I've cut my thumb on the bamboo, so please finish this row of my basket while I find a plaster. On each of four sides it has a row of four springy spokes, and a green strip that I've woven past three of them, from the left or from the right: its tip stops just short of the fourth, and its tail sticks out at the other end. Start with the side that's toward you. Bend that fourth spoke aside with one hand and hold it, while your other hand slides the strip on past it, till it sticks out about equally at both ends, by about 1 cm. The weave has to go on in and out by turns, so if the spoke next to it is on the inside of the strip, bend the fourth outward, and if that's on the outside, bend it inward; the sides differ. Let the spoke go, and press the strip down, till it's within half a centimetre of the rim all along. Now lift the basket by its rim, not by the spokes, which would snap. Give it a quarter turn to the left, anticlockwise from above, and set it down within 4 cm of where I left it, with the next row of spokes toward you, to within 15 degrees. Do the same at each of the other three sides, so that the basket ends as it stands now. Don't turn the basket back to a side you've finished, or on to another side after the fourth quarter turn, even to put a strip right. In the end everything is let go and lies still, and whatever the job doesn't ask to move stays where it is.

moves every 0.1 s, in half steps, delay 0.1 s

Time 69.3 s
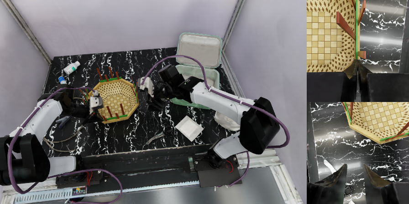C557 R487673354421561499502504600029 L436686342575564519524501403002

R499498496 L496512501
L498508502
L498508502
L498506502
L498506502
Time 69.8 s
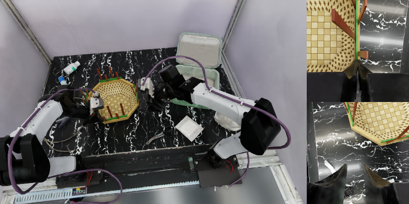C557 R487672354420560498500504600029 L436687342574564519524501403002

L498504502
L498504502
L498504502
L498504500
L498504500
L498504500
L496504499
L496504499
L498498500500500502521
L498494500500500502521
L496476499500500502518
L500454498
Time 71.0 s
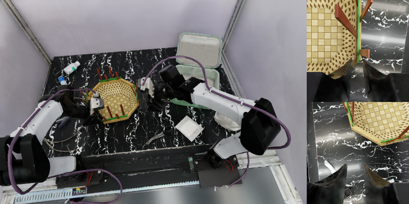C557 R487672354420560498500504600029 L435687343573566520525502403021

L493434495
L487414494
L480406495497500492500
L474406495491496489500
L477408509483490488500
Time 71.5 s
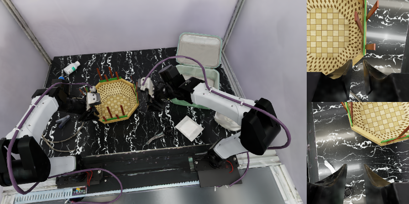C557 R487672354420560498500504600029 L431677346570568523526505404021

L483408522476486485500
L481406556470478482500
L472404581464468481500
L462420608458460481500
L456438621454456480500
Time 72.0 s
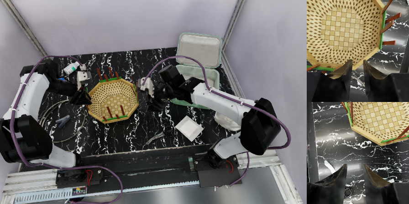C557 R487672354420560498500504600029 L423664363569569524538494408021

L460468624452456480500
L462492622452454478500
L474524606452454478500
L484544595452452480500
L499558568454452480526
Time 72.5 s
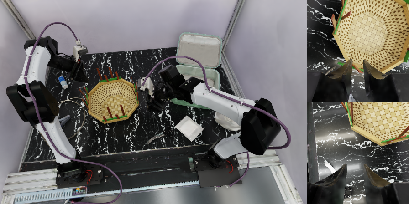C557 R487672354420560498500504600029 L415670390566571523558470425021

L509562556460452483526
L520552535468456484522
L523544525472460484500
L528534514478470485500
L527524509483478488500
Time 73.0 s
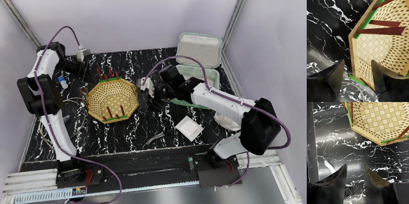C557 R487672354420560498500504600029 L415684397563574524574454450050

L526530503489486489500
L524536499495492489500
L525540495497496490500
L525534497501498490500
L522510505505500491500
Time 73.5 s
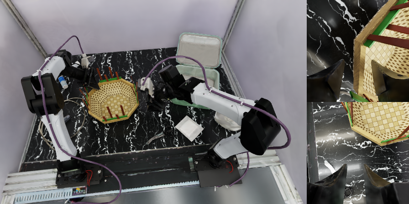C557 R487672354420560498500504600029 L417696395562575522576450458050

L517494508507500491500
L515480510507500491500
L514476504505500491500
L514474500503500490500
L514474498501502490500
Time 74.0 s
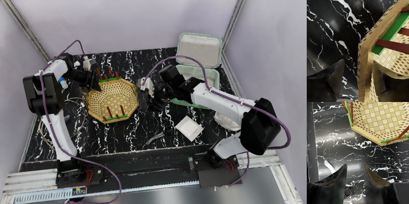C557 R487672354420560498500504600029 L418699396562575525576451458050

L514470498501502490500
L514470498501502490500
L514472498501502490500
L512472502503502492500
L510474503505502495500
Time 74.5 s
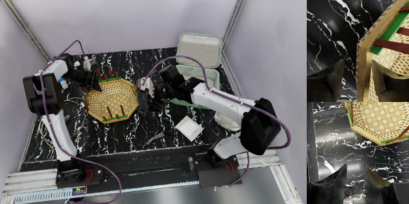C557 R487672354420560498500504600029 L419698395564573524575449458050

L505478505
L503484504
L499490504
L498494504
hold
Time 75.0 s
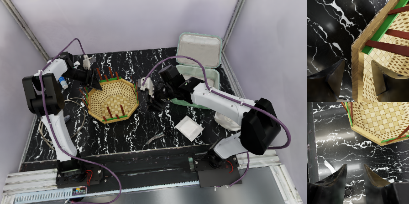C557 R487672354420560498500504600029 L420695396565572525574448456050

hold
hold
L498502500500498502460
L498502500498498502460
L498502500498500502460
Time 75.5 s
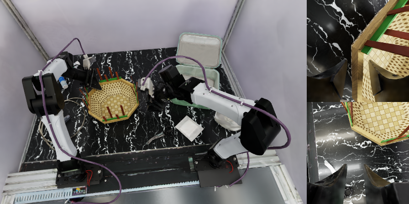C557 R487672354420560498500504600029 L420695396565572525574448456018

L498504498498500502483
L498504500498500502483
L498504502500500502483
L502498500498498498490
L504490499
L511470495497498492490
L517448494496496487490
L517430492496496487490
L518418486494494485490
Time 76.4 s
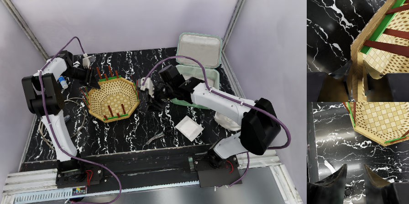C557 R487672354420560498500504600029 L420692397565572526574449456018

L513416477494488485490
L508418471494482485490
L499436462494468485490
L490456454494458485490
L481482443492444485490
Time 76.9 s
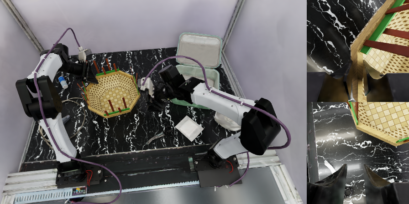C557 R487672354420560498500504600029 L421680393563570532577448462018

L468492450495430489490
L461496457503420492490
L463492461507414495490
L470486466511412495490
L473484472513410494490
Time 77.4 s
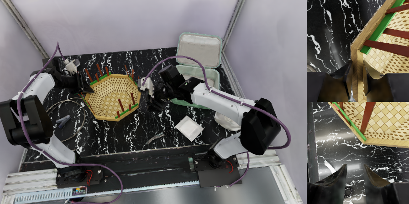C557 R487672354420560498500504600029 L417680377546572553585447498018

L481484475513406494490
L487484476513406492490
L497482477515404490490
L506480481518402488490
L508482485516404488490
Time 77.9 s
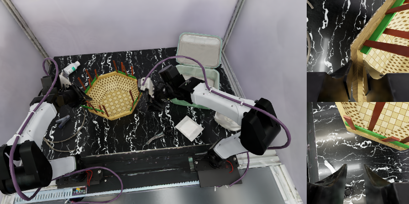C557 R487672354420560498500504600029 L418678365514571569577448538018

L507482493516404486490
L500490500514412486490
L494502501512418487490
L485518506511432489490
L478526513513442494490
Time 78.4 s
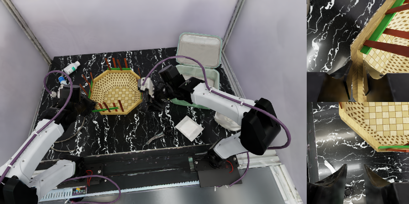C557 R487672354420560498500504600029 L425678359490570570556446562018

L475532523515456494490
L476532529519466496490
L481528536521476497490
L488524543523482497490
L492514543522486499490
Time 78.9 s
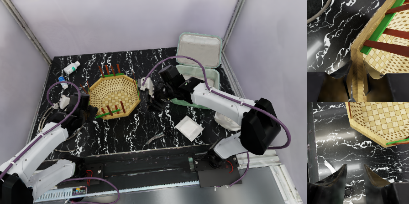C557 R487672354420560498500504600029 L422688356480573565547449572018

L493506541520488499490
L488506531516490502490
L485510522511490505490
L484516514505492507490
L483520510503492508490
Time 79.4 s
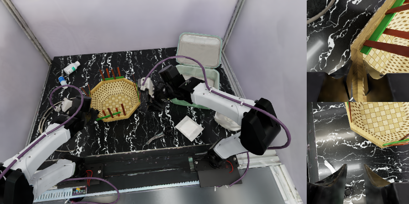C557 R487672354420560498500504600029 L422692355480574564547450573018

L482514512503492508490
L482512512505492509490
L482512512505492509490
L482512512505492509490
L482512512505492509490
L482512512505492509490
L484510512505492509490
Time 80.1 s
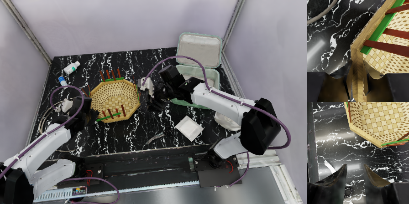C557 R487672354420560498500504600029 L422693355479574564547451573018

L487506510503494506490
L489502509503496504490
L493498505
L496498503
L500496502
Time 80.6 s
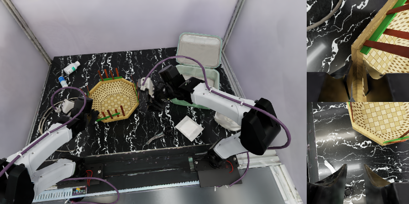C557 R487672354420560498500504600029 L420695356475573564547452574017

L500496502
L502496502
L502496502
L502496502
L502496502
L502496502
L502496502
L502496502
L502496502502500500534
L502496502502500500534
L502498502500500500531
L499504494
L499508490
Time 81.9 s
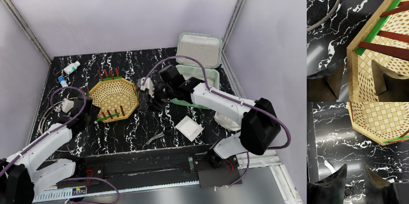C557 R487672354420560498500504600029 L420693357475571566547449572050

L501508490
L501506490
L496492487
L492474485
L488448480
L487430474
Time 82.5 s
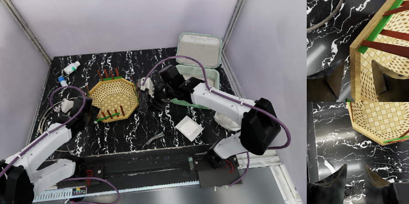C557 R487672354420560498500504600030 L420691356475572565547450573050

L481446457502514502500
L479472443501528508500
L486502436508558519500
L498522435512586530500
L518538450515608538482
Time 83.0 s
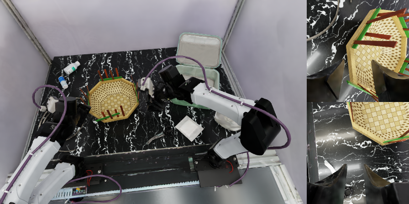C557 R487672354420560498500504600030 L413680348480563575557445561050

L538528471523622541482
R498500502 L558516491529634542476
R496498501 L567510498535640541489
R486498500 L566498500545644540492
R478496501501500496500 L564496500550644539500
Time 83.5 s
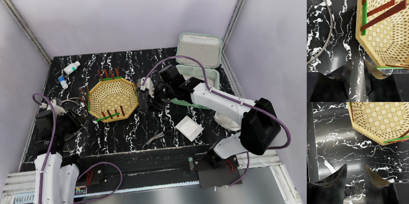C557 R487672354420560498500504600030 L414683344515554583590458511022

R455492502 L561494496552644537500
R436486500501500494500 L557484495558642534500
R417476500501502496500 L549468494564642532500
R413474501501504494500 L544468489567642531500
R417476504501506494500 L544474485563636526500
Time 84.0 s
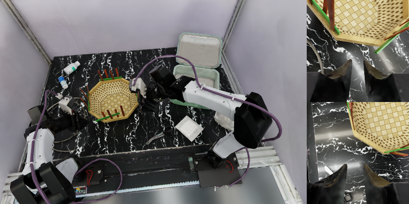C557 R477672353422563497499504600030 L418686343557551564581478446022

R423478504501506494500 L547476482560632522500
R437484502501506496500 L553476482549614510500
R446486499 L560474485542596501500
R456488494 L564472488533574492500
R459488493 L562474488522552487500
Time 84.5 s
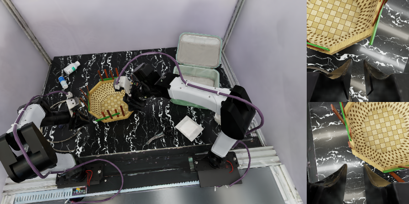C557 R466671354425566498501504600030 L421687343579551535540500409022

R468488496 L546474486512526483500
R476488497 L535474492506512483500
R482488500 L527478493502504482500
R484486498 L525480495501502480500
R484486498 L525480495499500480500
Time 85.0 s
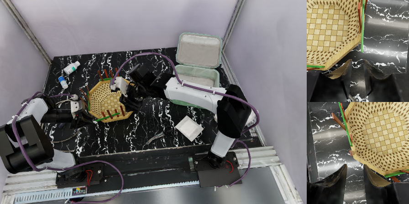C557 R464671353425566499502504600030 L423686342582550528529507405022

R484486498 L525480495499500480500
R486488498 L523480497498498482500
R490492499 L518482500500498486500
R496498499 L512488502499498490500
L506492503501498494500
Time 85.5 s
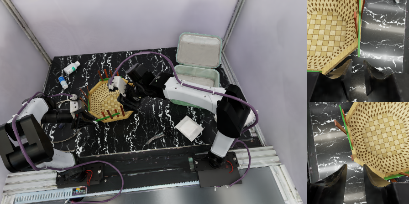C557 R462669353424565499502503600030 L426684341585545528529504404022

L502496502
hold
hold
hold
hold
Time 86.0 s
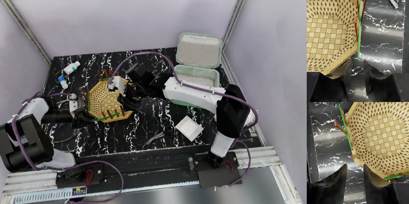C557 R462669353424565499502503600030 L427683341586543528530503405022

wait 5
R494498499 L500504500498502502500
R486496496 L502506500498504502500
R476494495 L506508501498508502500
R469490494 L510510501496510503500
R474490495500502500483 L510510501496510503500
R484494496500502498483 L508508501498510504500
R500498488498502498487 L502508502498506504500
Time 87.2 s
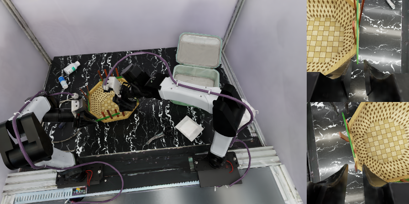C557 R457668352424565499501503600014 L429684341587543524526502403022

R507502479 L498508502498504504500
R512506465 L496508499499504506500
R518508456 L496508499499504506500
R521506458 L496508499499504506500
R518494468 L496506499
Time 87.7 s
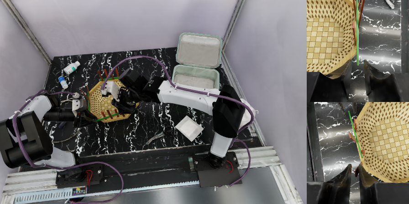C557 R458671346426567497500504600013 L429684342587544522524501403022

R512486483501504504500 L498506500
R509486491501504504500 L498504500
R509490495
R509492495
R509492495
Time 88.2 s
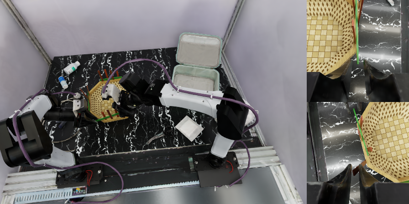C557 R458671344426567499502504600013 L429685342587545521523501403022

R509492495
R507492495
R504494497
hold
hold
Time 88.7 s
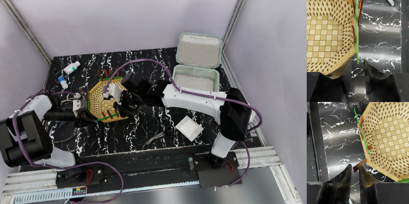C557 R459669344425566500502503600013 L429685342587545521523501403022

hold
hold
L500498500500500498478
L500498500500500498478
L500498500500498498486
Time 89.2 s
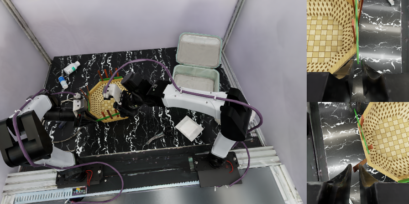C557 R459669344425566500502503600013 L428685342587545521523502403002

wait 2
L502498498
L502494500498500504499
L502492502497500510499
L501484508493498523499
L500478512493498535499
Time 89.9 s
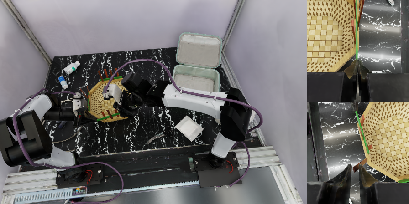C557 R459669344425566500502503600013 L429684342586547520523501403002

L506480515493498537499
L508486517492496533499
L512500516491492523499
L516506516492492515499
L512504516497492510499
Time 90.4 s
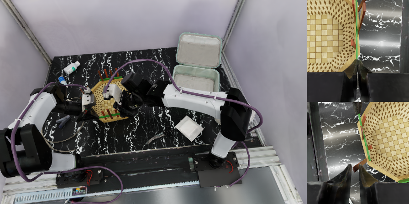C557 R459669344425566500502503600013 L433681344578560516520501402002

L510502515499492508499
R499500504 L502504512501492506499
R497500506 L499504510503494506499
R495496522500500500517 L497504508503496504499
R493494537500500500517 L497506506503498504499
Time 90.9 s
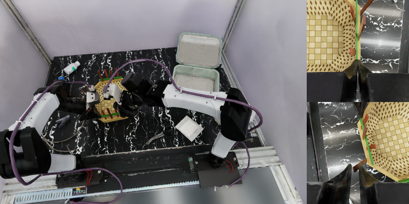C557 R459669344425566500502503600017 L435681345577562517522499403002

R509494543500500500513 L498508504503498506499
R525492543 L498512502503498506499
R564494538502504502500 L498520500501498506499
R593498532501510504500 L499526496
R612502522503518508500 L499532496499500506499
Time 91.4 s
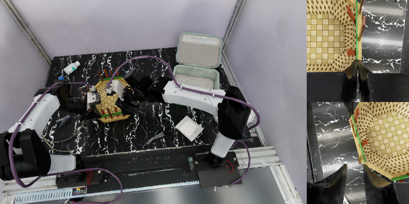C557 R466673349426568501506505600030 L435682345576563518523501403002

R610492524506526515500 L499534496499500506499
R585486527508530519500 L499528496
R571488529508534519500 L500522498
R543488530506528515500 L500516500
R523488527507522511500 L502510500
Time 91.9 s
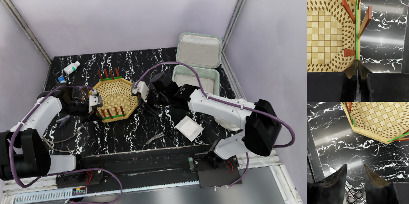C557 R485674350424563514521504598030 L435686344575564518523500403002

R507484525505514507500 L500508500
R501486522505510505500 L500508500
R503488521503508504500 L498508498
R502488518503508504500 L498510498
R502488518503506504500 L498508498
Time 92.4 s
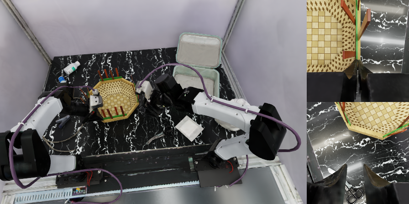C557 R486674351423562517525504597030 L436686344575564518523501403002

R502490514504506502500 L498508500
R503492510 L498508500
R501494506 L498506500
R500496502 L498506498
L496504498
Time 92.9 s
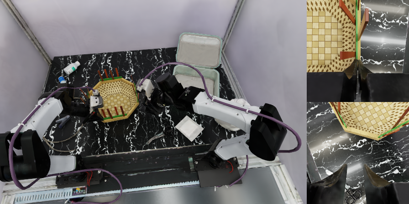C557 R486673353423560520527503596030 L436686344574564519523502403002

L496504498
L498504498
L498504498
L498504498
L498504498
L498504498
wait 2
L498496498498500502521
L498492498498500502521
L498474498498500502518
L502450502
L491430505
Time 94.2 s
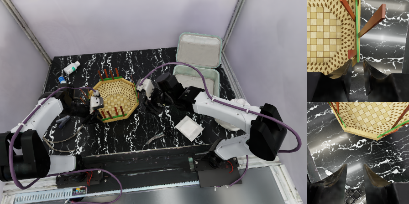C557 R486673353423560520527503596030 L434687343572568517523500403021

L487412504505500493500
L480404516501498490500
L473404521497496490500
L478402548487490488500
L486402565481482490500
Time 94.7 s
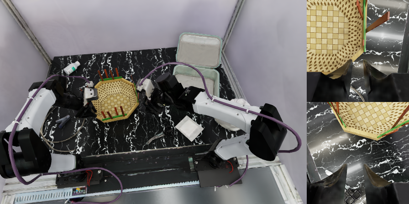C557 R486673353423560520527503596030 L429674349570569519526499404021

L492410592471474488500
L496420608463464487500
L497448619457458487500
L497472621455454488500
L496504614453454488500
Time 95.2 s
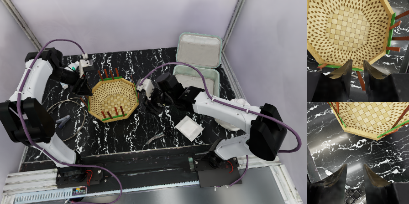C557 R486673353423560520527503596030 L424666372567572519544482412021

L490524614455454488500
L481544600455454488522
L473554587457452488522
L470548565461454489523
L469536551465456490508
